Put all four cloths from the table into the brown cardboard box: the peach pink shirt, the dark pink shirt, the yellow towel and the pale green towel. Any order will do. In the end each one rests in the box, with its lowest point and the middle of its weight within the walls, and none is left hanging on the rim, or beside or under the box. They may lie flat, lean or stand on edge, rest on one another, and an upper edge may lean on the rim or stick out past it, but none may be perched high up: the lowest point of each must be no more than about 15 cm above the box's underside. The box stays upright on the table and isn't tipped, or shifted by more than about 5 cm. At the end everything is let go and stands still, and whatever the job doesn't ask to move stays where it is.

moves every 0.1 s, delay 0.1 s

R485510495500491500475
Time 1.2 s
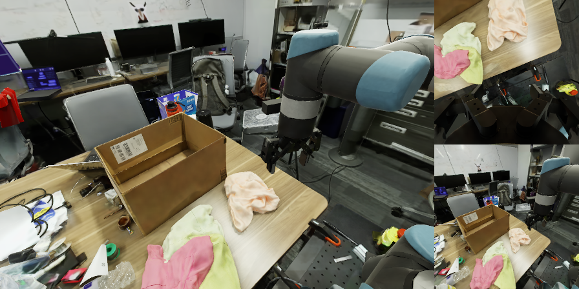C537 R539597338499600499596501528085

R470521489500482500475
R449535482500469500475
R433548475500460500490
R422557471500453500486
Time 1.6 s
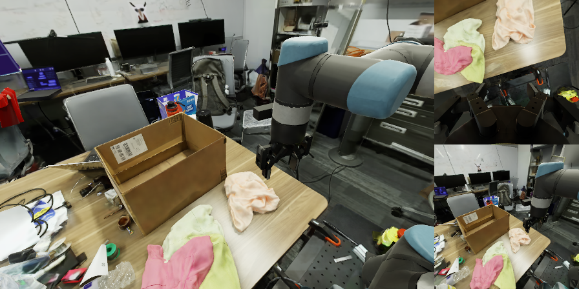C537 R530602336499600499590501544060

R416562468500449499500
R413565466501447499500
R412566465501446499500
R411566464501445499500
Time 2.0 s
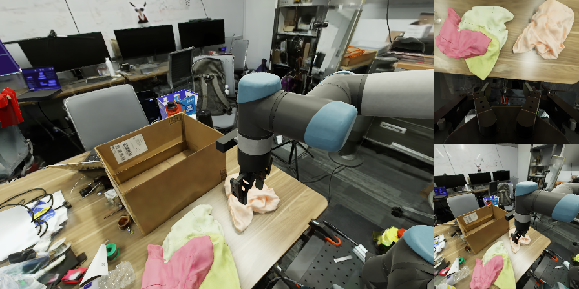C537 R507618328500600499559501581060

R410566464501445500500
R412564465500446500500
R413563466500447500500
R425555471500454500500
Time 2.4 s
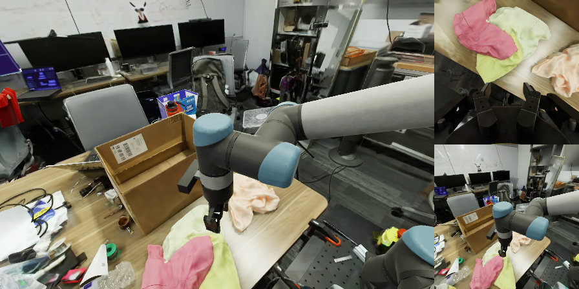C537 R488631320500600500523500597060

R436547475500461500500
R456533482500473499500
R473522488500483499500
R486513493500491499500
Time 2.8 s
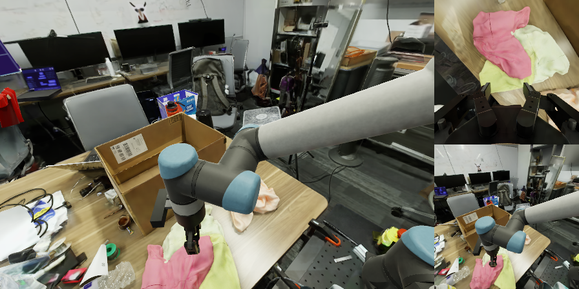C537 R474641315500600500493500600060

R493507496500495500500
R497504498
R499503498
R500502499
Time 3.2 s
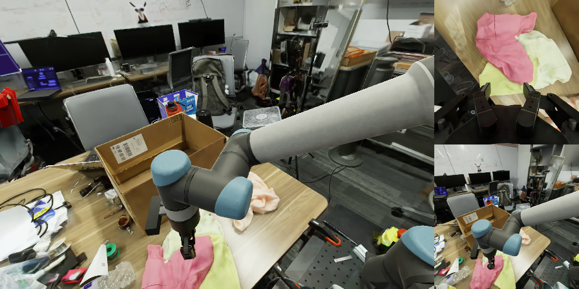C537 R472643314500600500489500599060

hold
hold
hold
hold
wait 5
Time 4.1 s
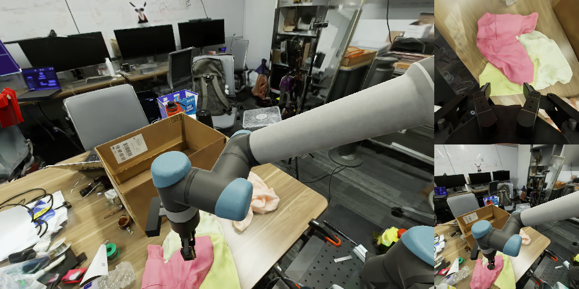C537 R472643314500600500489500599060

R488513499
R475527498
R460548496500501499500
R448564495
R454575496
R463582496
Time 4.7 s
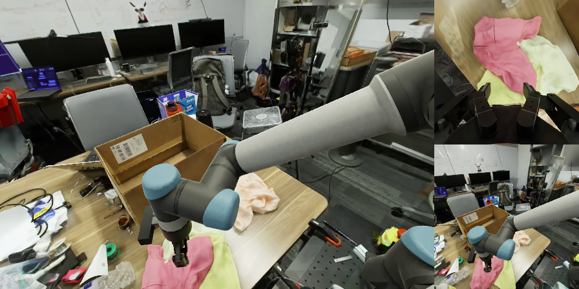C537 R463655313501600499490501599060

R476577498
R485570499
R492558499
R496549500
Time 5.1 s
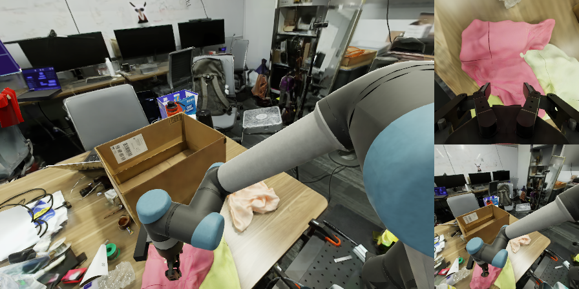C537 R458673312501600500490501599060

R498535499501500500460
R499523499501500500460
R499513499500500500460
R500507499
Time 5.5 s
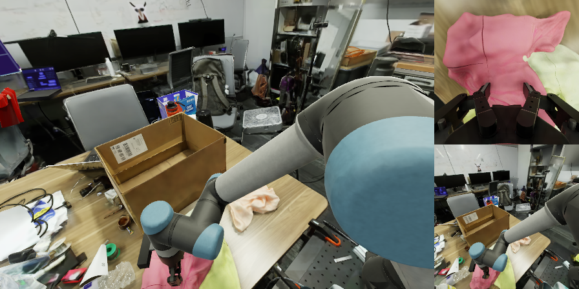C537 R457681312501600500490500600049

R500504500500500500460
R500503500500500500464
R500503500500500500465
R500502500500500500465
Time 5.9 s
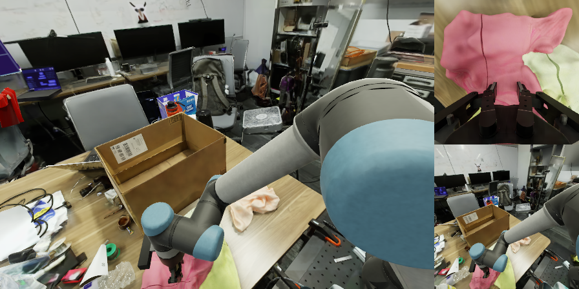C537 R457682312501600500490500600035

hold
hold
hold
hold
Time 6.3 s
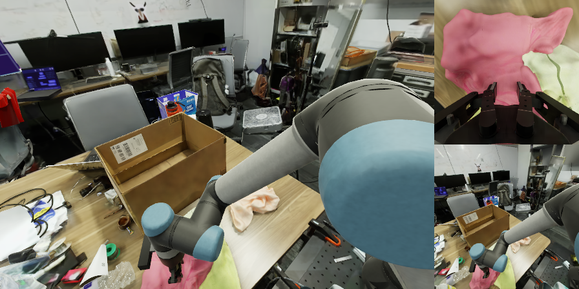C537 R457682312500600500490500600035

R501491500
R501482500
R500464500
R500447500
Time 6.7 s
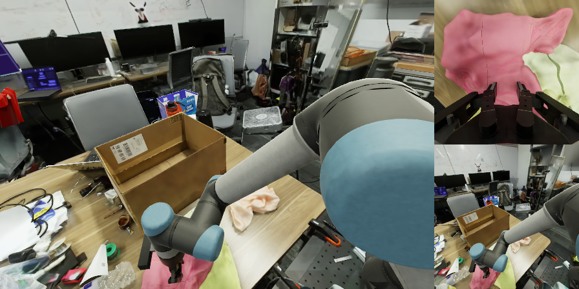C537 R458679312501600500490500600035

R498429500
R498417500
R497418501
R497423501
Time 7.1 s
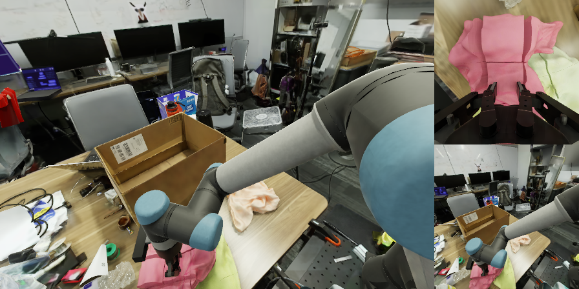C537 R458665312502600500490501600035

R498442501
R498460500
R498474500
R498483500
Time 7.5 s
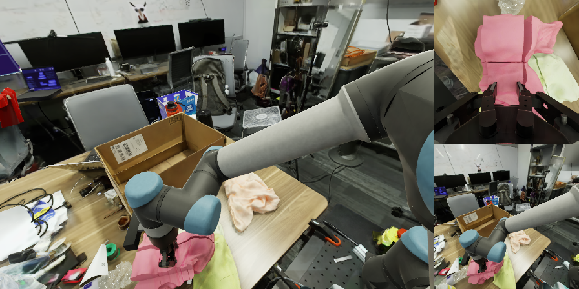C537 R458654312502600499490501600034

R498488501
R498490501
R498492501
R498494500
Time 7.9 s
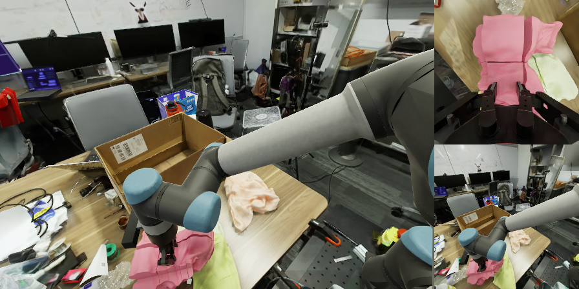C537 R457651312501600500490500600034

R499497500
hold
hold
R500502500
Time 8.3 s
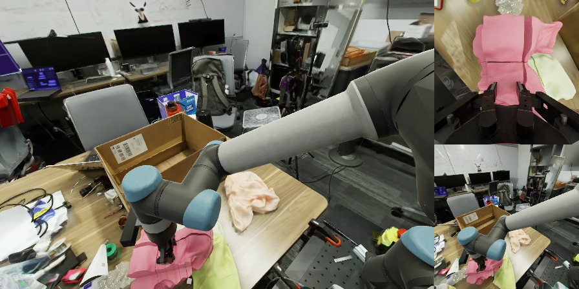C537 R457650312501600500490500600034

R500502500
R500502500
R500502500
R500502500
R500502500
R500502500
R500502500
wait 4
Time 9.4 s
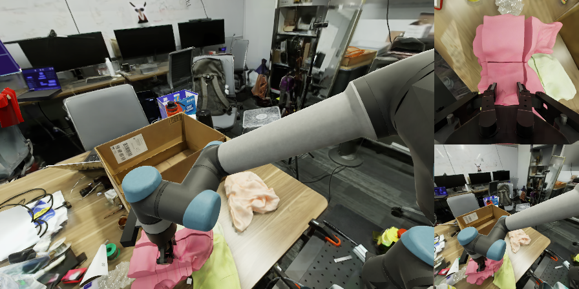C537 R457651312501600500490500600034

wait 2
R498484503500502501490
R496468506500505503490
R493441511500509505490
R491419515501513507490
R490402518501516509490
R490392520501518510490
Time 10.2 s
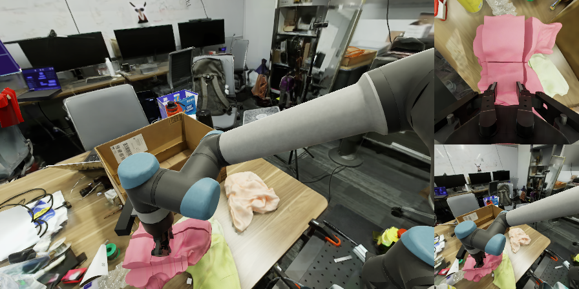C537 R455637315497600500498500600034

R489387523501520511490
R488385525501520511490
R483388534501522511490
R480391542500522512490
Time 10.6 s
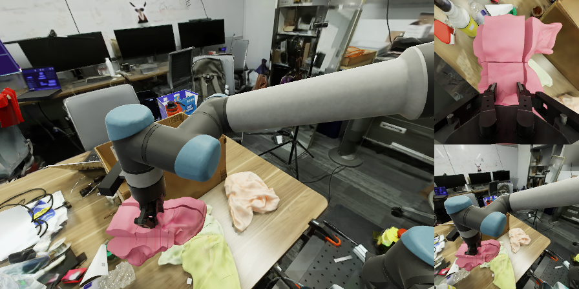C537 R451611320489599502514499599034

R473402555500524512490
R468411566500524513490
R462429578501524513490
R457444588501524513490
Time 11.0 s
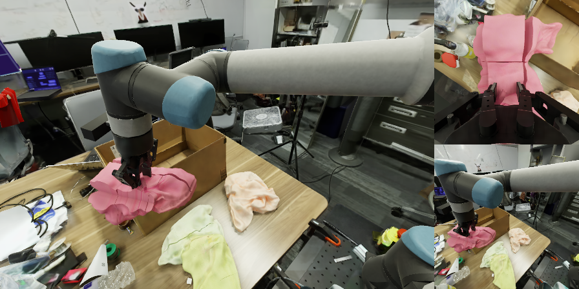C537 R444588333479598506533502594033

R453463595501523512490
R451477600500522511490
R449489602500521511490
R449496604500521510490
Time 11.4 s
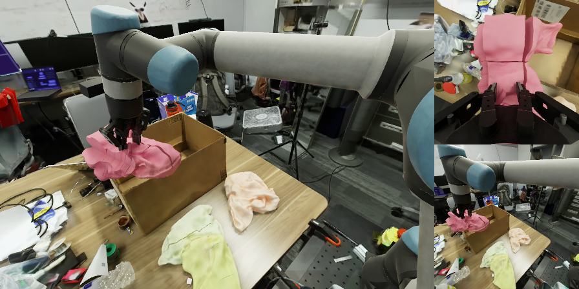C537 R432580356471595511550505586033

R448502605500521510490
R448505605501521510490
R452523598499519507490
R457541590498518504490
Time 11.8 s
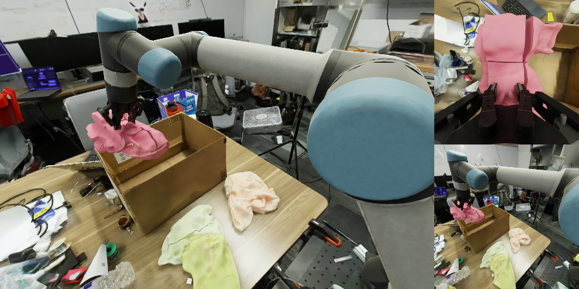C537 R418581380466592516563510577033

R469566568495513497490
R480586549493509490490
R489600529491505486490
R495609516490503483490
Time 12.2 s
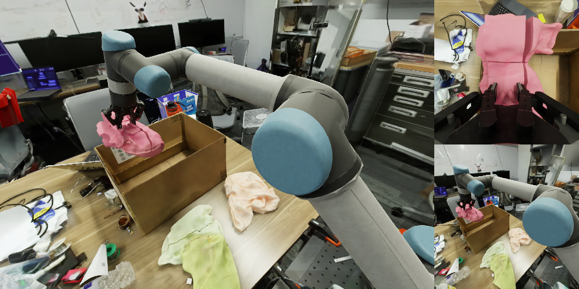C537 R410597396470594516571511569033

R498613508491501484490
R499615504492501485490
R499616502493500487490
R498616501494500488490
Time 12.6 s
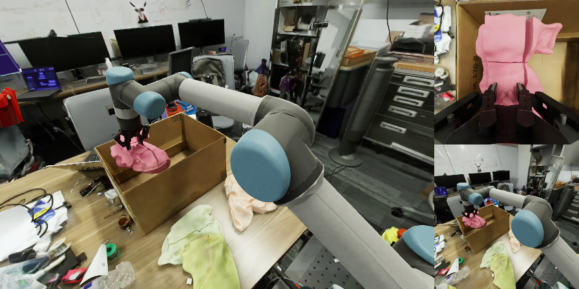C537 R410624398483598509573506568032

R497607500494500489490
R497599500495500490490
R498584500496500492490
R498571500496500493490
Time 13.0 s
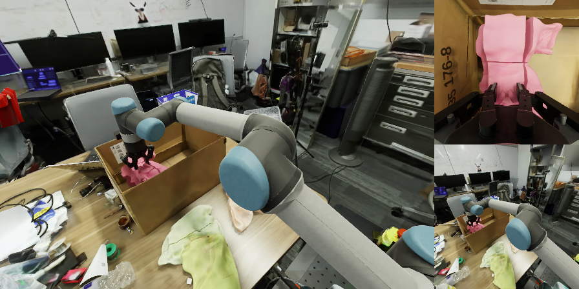C537 R409649398492600505573503568032

R499560499497500494490
R499552499497500495490
R499537499498501497537
R500524500499501498537
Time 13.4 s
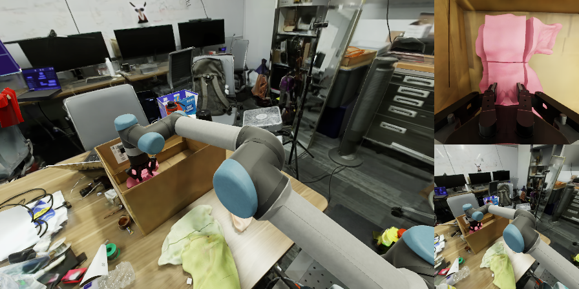C537 R408663398496600502573501568032

R500514500499501499537
R500507500500500499537
R500504500500500499533
R500502500500500500518
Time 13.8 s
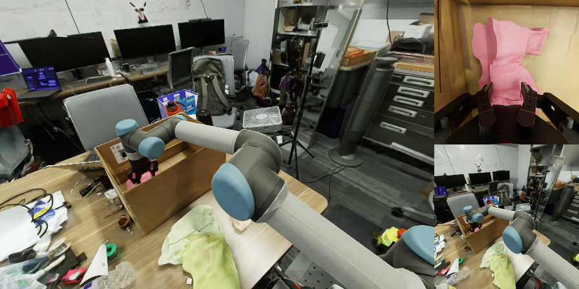C537 R408666398497600502574501568067

hold
hold
hold
hold
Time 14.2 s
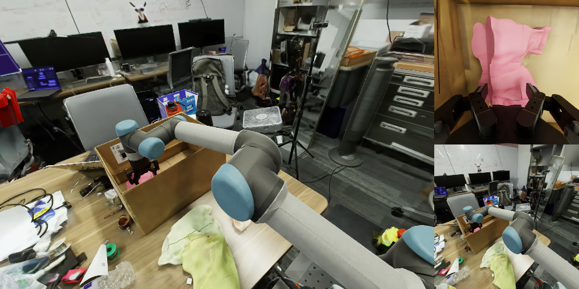C537 R408667398497600502574501568070

hold
hold
R500498500
R500497501
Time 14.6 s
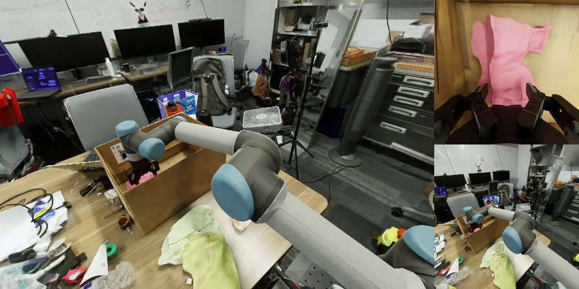C537 R408667398497600502574501568070

R500497501
R500496501
R500497501
R500498501
hold
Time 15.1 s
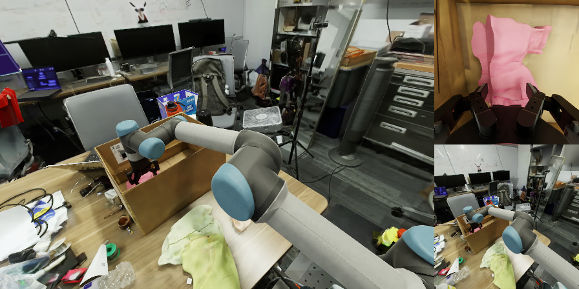C537 R408667398497600502574501568070

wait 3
R501485498
R503470496501500501500
R505445494502500503500
R507424491502500504500
